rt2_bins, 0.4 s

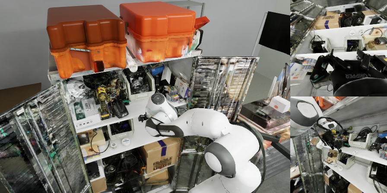R 568 30 41, 51 -13 -85, 22 98 -2, 90. Camera -259 491 868, 73 -38 -56, -46 -89 0

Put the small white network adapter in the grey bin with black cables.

0 166 116 143 128 106 133 1
